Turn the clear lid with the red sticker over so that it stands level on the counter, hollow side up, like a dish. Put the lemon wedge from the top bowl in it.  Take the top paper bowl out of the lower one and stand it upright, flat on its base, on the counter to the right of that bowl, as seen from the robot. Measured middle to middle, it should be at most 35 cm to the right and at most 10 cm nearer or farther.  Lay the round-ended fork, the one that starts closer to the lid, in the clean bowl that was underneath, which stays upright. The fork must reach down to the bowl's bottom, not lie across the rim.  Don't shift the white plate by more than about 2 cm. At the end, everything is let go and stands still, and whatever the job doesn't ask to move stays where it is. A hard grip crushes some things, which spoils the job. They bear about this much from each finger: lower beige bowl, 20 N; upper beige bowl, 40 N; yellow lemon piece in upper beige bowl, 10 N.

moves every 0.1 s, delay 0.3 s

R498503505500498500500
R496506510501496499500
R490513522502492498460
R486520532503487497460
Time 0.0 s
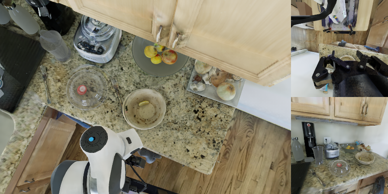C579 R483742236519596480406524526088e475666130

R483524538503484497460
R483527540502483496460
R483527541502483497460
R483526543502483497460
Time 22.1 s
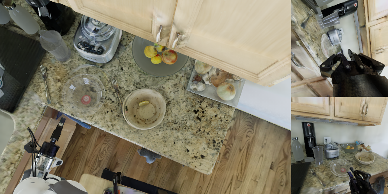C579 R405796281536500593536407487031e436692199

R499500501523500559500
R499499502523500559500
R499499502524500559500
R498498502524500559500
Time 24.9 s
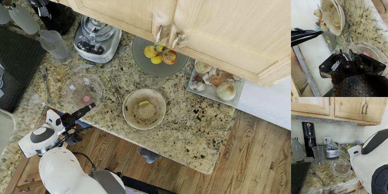C579 R439798298568548556447584491034e461681209

R544496514487515516500
R545496509488514517500
R546495506490513518500
R548494501492511518500
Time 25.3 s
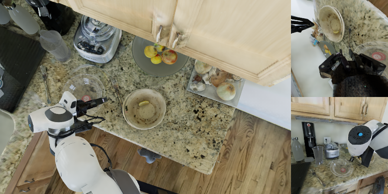C579 R452798303567566534432573493034e470679211

R548493496493510519500
R549493489495508519500
R550493484496507519500
R550492478497506518500
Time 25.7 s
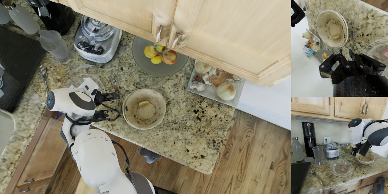C579 R466798307557580517418558499034e479676211

R549492475498505518500
R547492472500504518500
R546492470501503518500
R546492469501503518500
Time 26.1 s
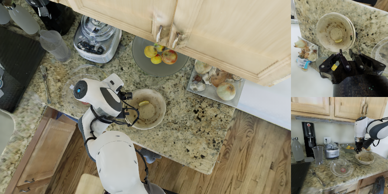C579 R480798305540591509408539507034e488672206

R546492468501503518500
R546492469502503517500
R546492470502503517500
R545492471502503517500
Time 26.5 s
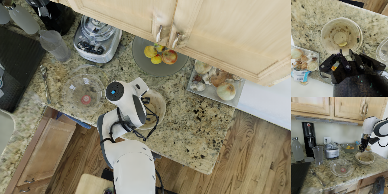C579 R494797300520598507403519513034e493667198

R544493471502503517500
R543493473502503517500
R539494474502503516500
R528495478501501512500
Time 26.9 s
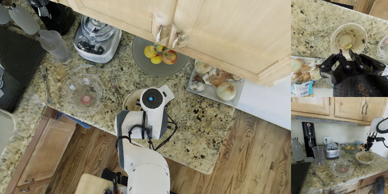C579 R508796294500600508402499520034e497665192

R520499479500501513500
R513501482500501514500
R510502484500501515500
R509503487499500513500
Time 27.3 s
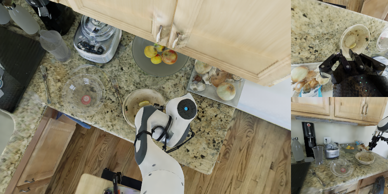C579 R521795289485598512405483526034e500664189

R504506492499499511500
R499508497500499510500
R495509499500499510500
R494510499500499510500
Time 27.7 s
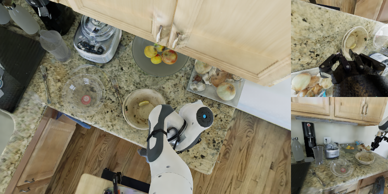C579 R525796285474596514409471530034e502664189

R495509499500499509500
R496508500500498508500
R497505500500498507500
R497503500500497506500
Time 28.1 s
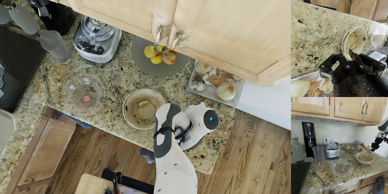C579 R525799285467593515412464532034e505665191

R497501500500497504500
R497499499500497503500
R496499499499497503500
R496498499499497503500
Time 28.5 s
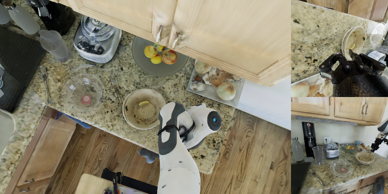C579 R525801285463592515414460533034e507666192

R498499499500498502500
hold
hold
hold
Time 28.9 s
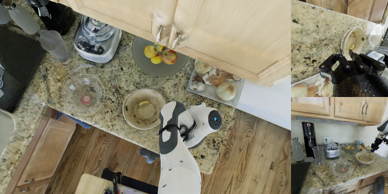C579 R524800285461591515415459532034e507667193

hold
hold
hold
R497506501
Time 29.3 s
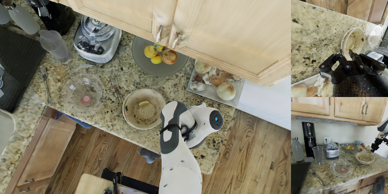C579 R524801285460591514415458531034e508667193

R494512502
R490521503
R486529505
R487528506
R488526506
R493517505
R497510505
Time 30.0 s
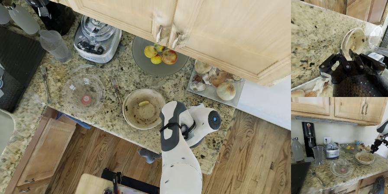C579 R522805285459590514416456531034e509668195

R499504505501500497466
R499502505501500497466
R499501505501500497469
R499502504501500497479
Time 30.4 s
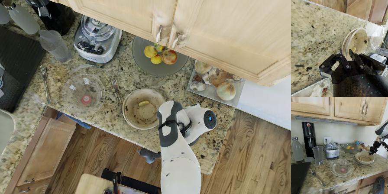C579 R520810285458590513416456531033e510670198

R499502503501500498488
R499502501500501498493
R500502499500501499493
R500502498500501499493
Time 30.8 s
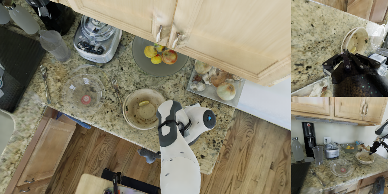C579 R520810286459590514415457530007e510670199

R500502497
R500501498
R500500498
hold
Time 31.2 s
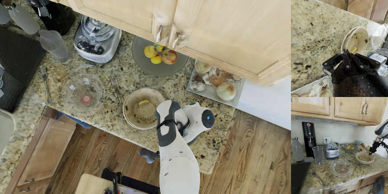C579 R519810287460591514415458530007e510670199

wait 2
R499487498
R499475499
R498453500500499500493
R497434501500498499493
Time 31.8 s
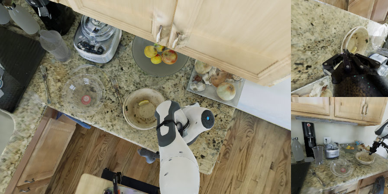C579 R520811287461591514414458530007e510670198

R489430506500493497493
R484434512500489494493
R475450520500485491493
R470466525500482489493
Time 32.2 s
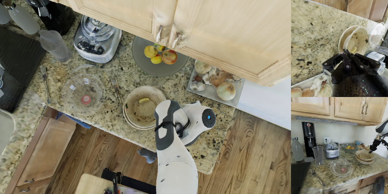C579 R519802288462591516414459531007e507667195

R467478528500481489493
R468483530500481488493
R470485532500482488493
R471487534501482488493
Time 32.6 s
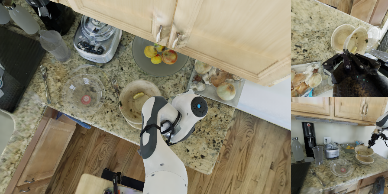C579 R512788294469594513407467518007e500664189

R470489535501482488493
R470490535501483488493
R470491535501484488493
R469491535501484489493
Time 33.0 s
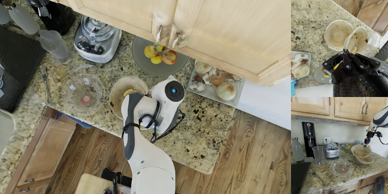C579 R500783302480597510402480499007e497664191

R470491534501484489493
R469492532501485489493
R469492530500485488493
R469492529500486488493
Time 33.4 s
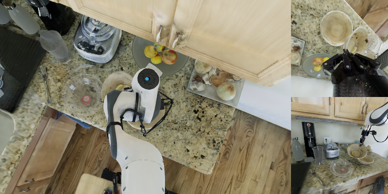C579 R488781311490599510402492482007e495666195

R468492527499486488493
R468492526499486488493
R469493526499486488493
R469493525499487487493
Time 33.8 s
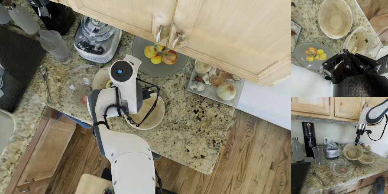C579 R475779318499599513406503466007e493669200

R470494524499487487493
R469494524499488487493
R469495522500488486493
R469496521501489484493
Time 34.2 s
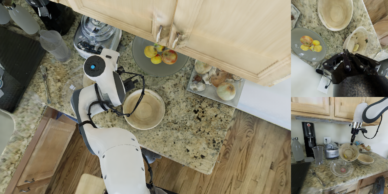C579 R461777324507598516413514453007e489672205

R470496519502490483493
R472498514505492481493
R476499509508494479493
R484501501512498477493
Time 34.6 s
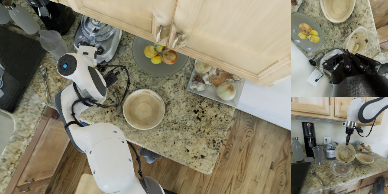C579 R447775328515597521423525441007e484675210

R490503494515500475493
R494503489517502475493
R497502485518503475493
R499499484519504475493
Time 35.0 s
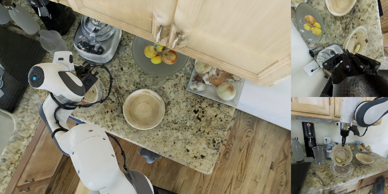C579 R434776329529590532434543439007e476678212

R499497485520504475493
R497494485520504476493
R495491486520503477493
R493490486519503478493
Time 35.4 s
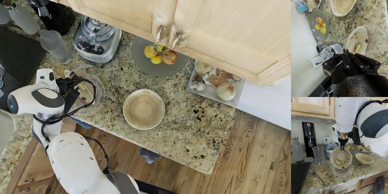C579 R426780322546575547446566448007e467679210

R492489487519503478493
R492489489518504479493
R493490492517504481493
R495490497515503484493
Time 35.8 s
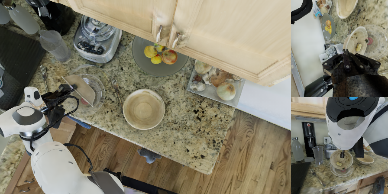C579 R420781314559556558460583461007e458681208

R500489505512503488493
R502488508511503490493
R503488509510504491493
R503489508509504491493
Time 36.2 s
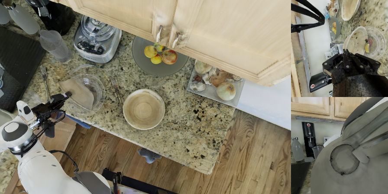C579 R414782307566538565473592472007e450686207

R502489506509504490493
R501489505509503490493
R500489505509503491493
R501488506509503492493
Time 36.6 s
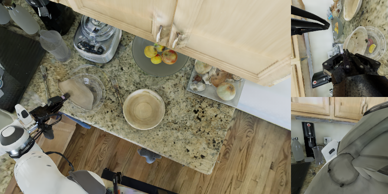C579 R413783305568532566478595478007e446689207

R502488507508503493493
R504487509507503494493
R506487510506503494493
R507486511505503495493
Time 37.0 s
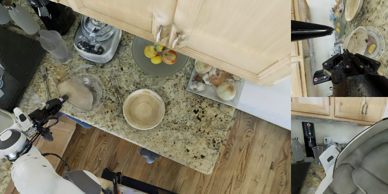C579 R411783304569526568482597482007e443691207

R507486511505503495493
R507486510505503495493
R507486510505503495493
R505489508504503496493
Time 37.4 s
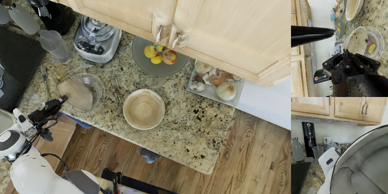C579 R410784303569524568483597483007e442693207

R503493505502502497493
R501497503
hold
hold
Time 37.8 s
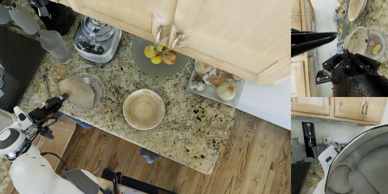C579 R412781306572519567486598487007e442694207

hold
hold
hold
hold
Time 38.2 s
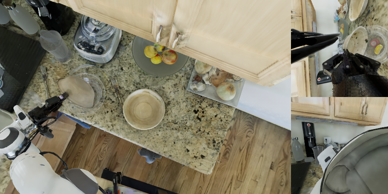C579 R412780306572518567487598488007e441695207

hold
R506491504497500504493
R511483509494500507493
R523468518489500513493
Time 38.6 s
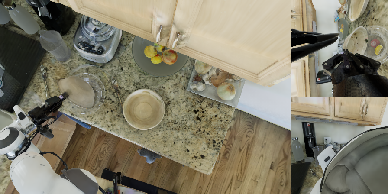C579 R412780306572518567488598488007e441694207

R533458525483500519493
R543460518482501522493
R548466508483502523493
R549483491486503522493
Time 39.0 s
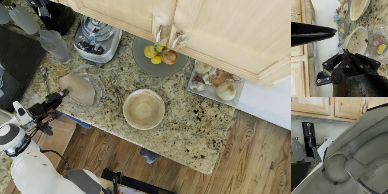C579 R414775310572524565483597483007e445691207

R547498479488504520493
R545507473489505519493
R545510471490506518493
R545508472490506519493
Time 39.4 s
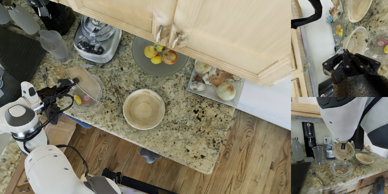C579 R428764318568547557463588471007e459678204

R546506473491506519493
R547504473492507519493
R547503473492507518493
R546503473492507518493
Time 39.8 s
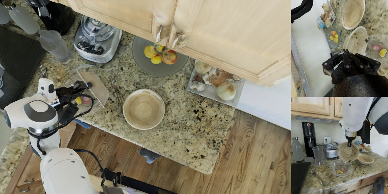C579 R442767313563563546448578466007e469671199

R546503474493507518493
R546503475493507519493
R545503475493507519493
R545502475493508518493
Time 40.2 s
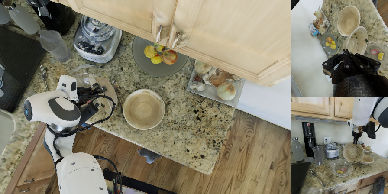C579 R456768308555576535433565464007e477666193

R544502476494508518493
R543502477494508518493
R542503478495508518493
R542504478496508517493
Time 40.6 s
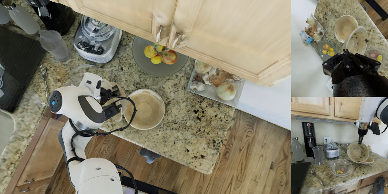C579 R471769303545586523421550465007e482663187

R542504479496508517493
R541505479497508517493
R541506480498508517493
R541506480499508516493
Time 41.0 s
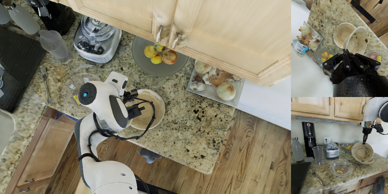C579 R485771298532594512411534469007e487661183

R540508480500508516493
R540508480500508515493
R539509481501508515493
R539509481501508514493
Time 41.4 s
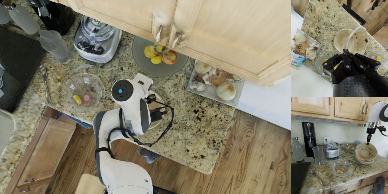C579 R499774293518598504405518474007e490661181

R539510482502508514493
R539511483502508514493
R539513483502509514493
R540515484502509513493
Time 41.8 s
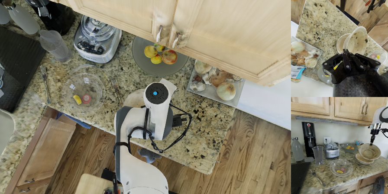C579 R513777288504600500402504481007e493661180

R540516484501509513493
R540516484501509513493
R540516484500509513493
R540514486500508514493
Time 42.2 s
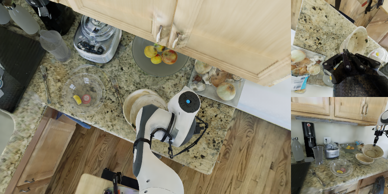C579 R525780283491600501401491488007e496661181

R541513488500508514493
R542513489500509514493
R543514490500509513493
R543514490500509513493
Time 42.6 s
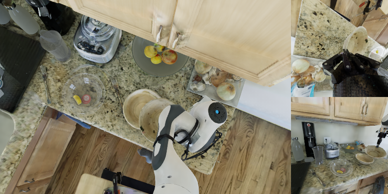C579 R538785277478598503402479495007e500662184

R543514491500509514493
R543514491500509514493
R543517492500508514493
R543520492500508514493
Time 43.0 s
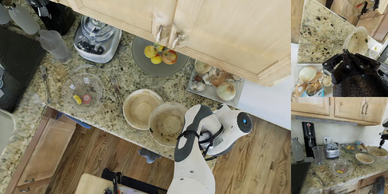C579 R551789272467594504406467503007e506666190

R543522493499508513493
R536530496500507512493
R528537499500506510493
R520539501500505508493
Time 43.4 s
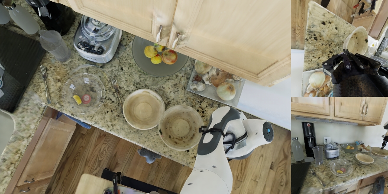C579 R563794267455589506411455509007e514671197

R513533503500504506493
R507528506501503505493
R504522507501503504493
R502517507501503504493
